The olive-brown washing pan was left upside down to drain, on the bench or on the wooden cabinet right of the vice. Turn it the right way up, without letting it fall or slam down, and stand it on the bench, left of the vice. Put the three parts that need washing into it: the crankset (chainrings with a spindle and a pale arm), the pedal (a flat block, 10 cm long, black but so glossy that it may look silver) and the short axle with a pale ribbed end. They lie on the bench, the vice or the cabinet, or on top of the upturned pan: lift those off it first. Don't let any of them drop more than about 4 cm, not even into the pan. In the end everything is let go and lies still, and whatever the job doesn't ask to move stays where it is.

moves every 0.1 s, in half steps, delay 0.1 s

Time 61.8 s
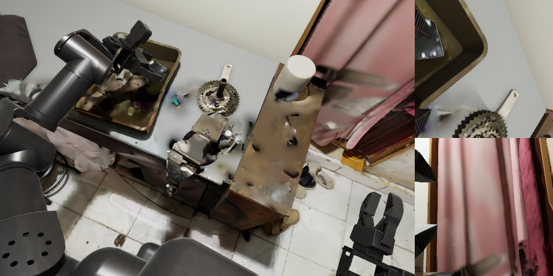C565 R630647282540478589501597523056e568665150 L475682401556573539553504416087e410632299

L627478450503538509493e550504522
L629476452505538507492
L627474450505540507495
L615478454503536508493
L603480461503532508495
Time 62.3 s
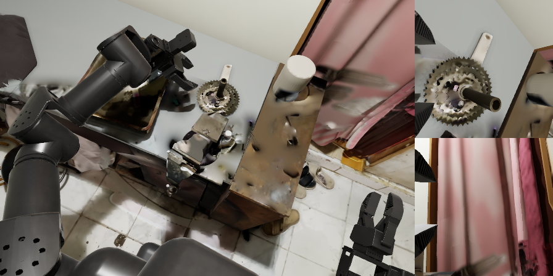C565 R630647282540478589501597523056e568665150 L507677388561577520520510403076e423631305

L575486473502522506495
L555488480503516503500
L524496491501508502500
L508498497
hold
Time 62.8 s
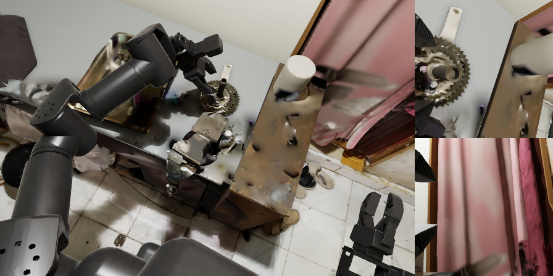C565 R630647282540478589501597523056e568665150 L522675382561579512504511401071e433628308

hold
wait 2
L518524504
L538548506
L547562500
L541560502500502500500
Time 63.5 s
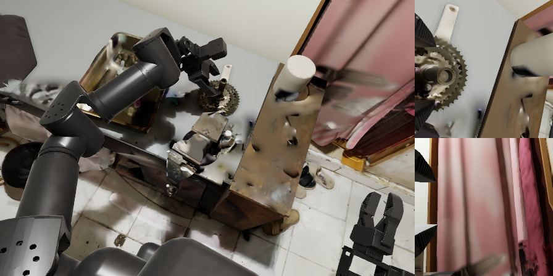C565 R630647282540478589501597523056e568665150 L526680383561578512504512401071e438630308

L531548504
L524538502
L513522502498500501460
L506512500498500501460
L501502502500500500460
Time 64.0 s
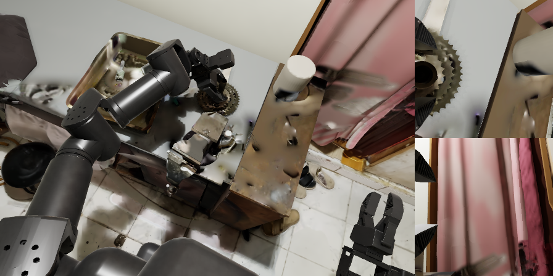C565 R630647282540478589501597523056e568665150 L533689383561579511503511401055e446632307

L503500501500500500460
L502500499500500500467
L502500499500500500468
L502472499500500500468
L502446499500500500468
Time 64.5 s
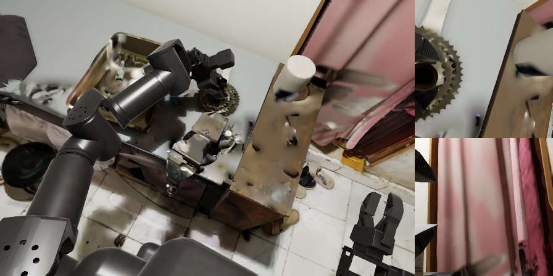C565 R630647282540478589501597523056e568665150 L533689384560579511504511401033e446631307

L499420504
L500406513
L502434512
L505464509
L507484502
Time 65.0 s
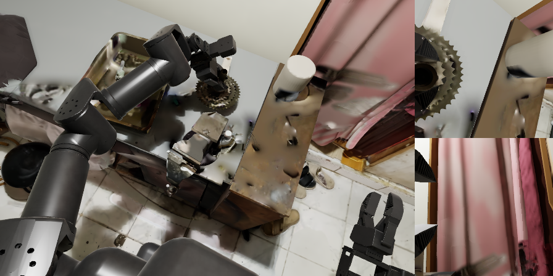C565 R630647282540478589501597523056e568665150 L531677384560580511504511401033e444627309

L505484502
L507484502
L505484502
L505486502
L504488505
L503490503
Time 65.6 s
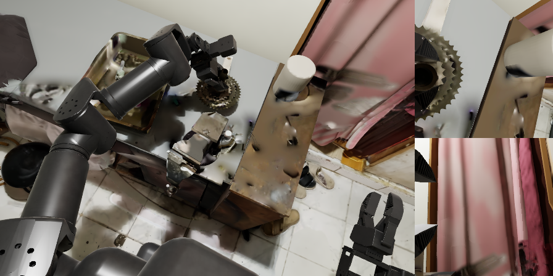C565 R630647282540478589501597523056e568665150 L531676384560579511503511401033e444627309

L501494502
hold
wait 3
L477482519500496500490
L453464536500492500490
L417450559502488499490
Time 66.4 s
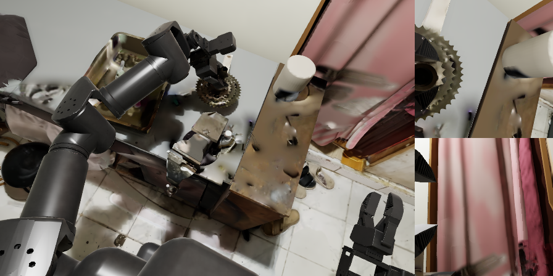C565 R630647282540478589501597523056e568665150 L529674386560579511504511401033e443625309

L395450567500486500490
L370464553500482500490
L358474532500482500490
L355490503500486500490
L359500485500488500490
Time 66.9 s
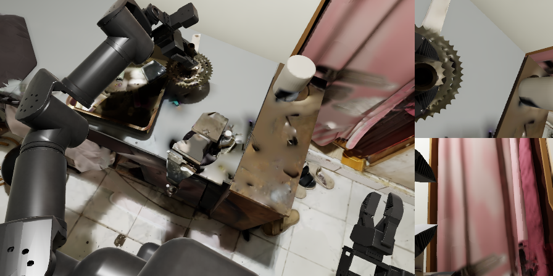C565 R630647282540478589501597523056e568665150 L503664397559579519517512402033e430621309

L360502469501488502490
L360500459501488502490e388516442
L367496443500488500490e388510432
L371496436498490501490
L380526437499492503490
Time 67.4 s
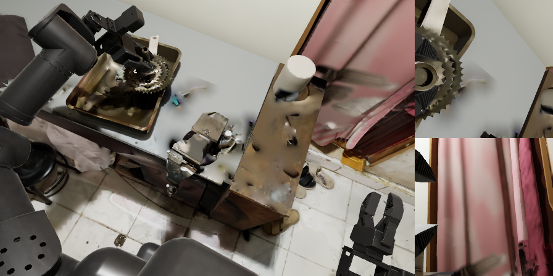C565 R630647282540478589501597523056e568665150 L464662388556578526529511405033e398623295

L388556442501492502490
L432594458
L470610481
L496594489
L493576492
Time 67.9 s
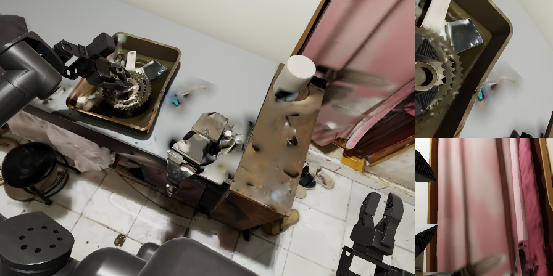C565 R630647282540478589501597523056e568665150 L447677379555578530532513406033e383619281

L492554496
L494544496
L494532496496498501523
L494522496498498501523e504514499
L495514498498500501521
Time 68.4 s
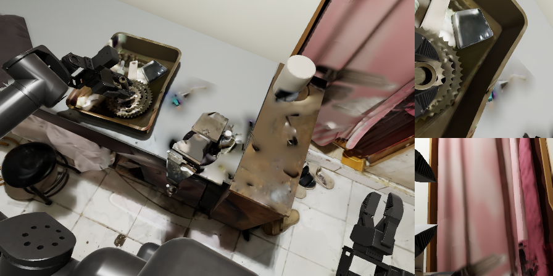C565 R630647282540478589501597523056e568665150 L447686379555578530533513406040e384622282

L497520491496500501509
L495518491
L493518492
L493516492
L494512496
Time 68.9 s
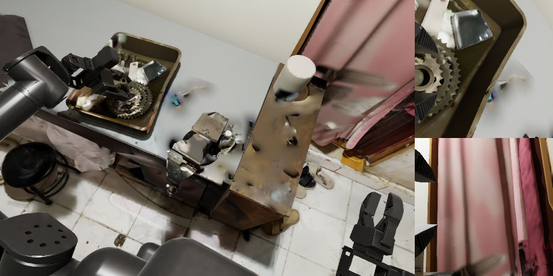C565 R630647282540478589501597523056e568665150 L447686379555578530533513406054e384623281

L496510495
L497508497
L499508496
L499506498
hold
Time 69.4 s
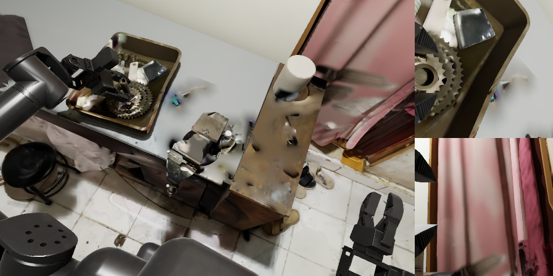C565 R630647282540478589501597523056e568665150 L446688379555578529533512406054e384623281

hold
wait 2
L487468492
L474436486
L458398483
L455378480
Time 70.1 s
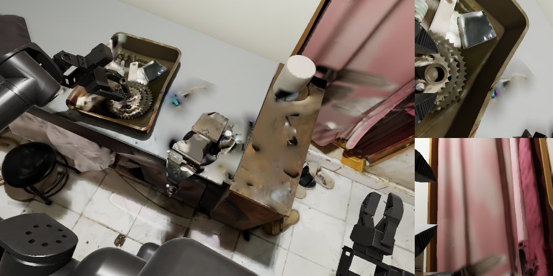C565 R630647282540478589501597523056e568665150 L442681376555579528533511406054e381618279

L458392483
L468414488
L487452494
L498476501
L504492501
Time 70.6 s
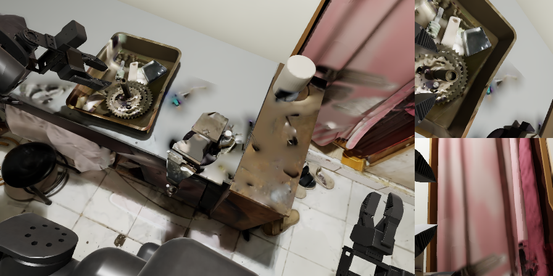C565 R630647282540478589501597523056e568665150 L434662372554579529533511406054e376604273

L503494501
L503494501
L503494501
L501494502
L501496502
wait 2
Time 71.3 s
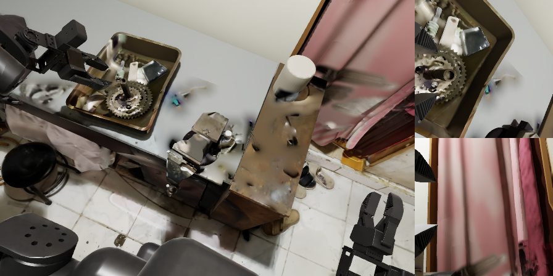C565 R630647282540478589501597523056e568665150 L435661372555579529533512406054e376603273

hold
hold
hold
hold
hold
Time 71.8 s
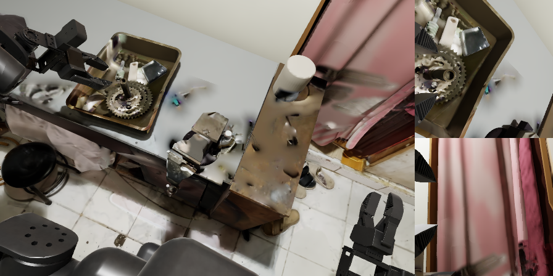C565 R630647282540478589501597523056e568665150 L435661372555579529533512406054e376603273

hold
hold
hold
hold
hold
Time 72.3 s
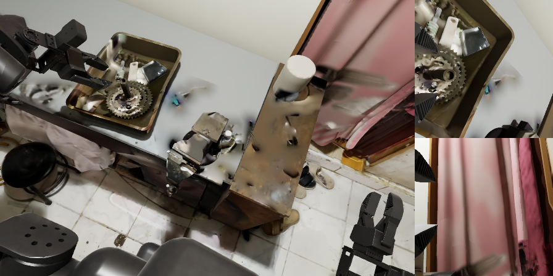C565 R630647282540478589501597523056e568665150 L435661372555579529533512406054e376603273

hold
hold
hold
hold
hold
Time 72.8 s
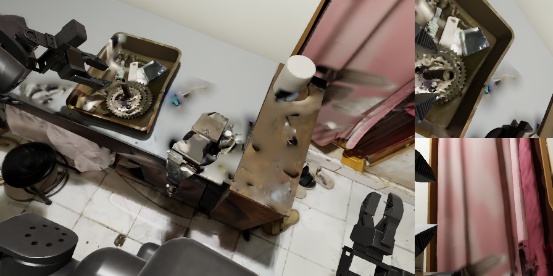C565 R630647282540478589501597523056e568665150 L435661372555579529533512406054e376603273

done
